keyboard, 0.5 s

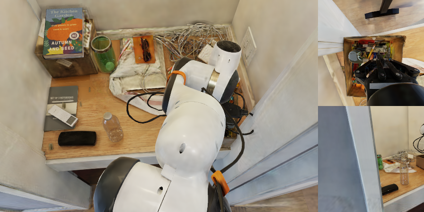R 177 845 383, -4 98 -19, -99 -2 13, 7. Camera 943, 0 89 46, 100 0 0

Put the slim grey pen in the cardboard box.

> f9 s1 x7
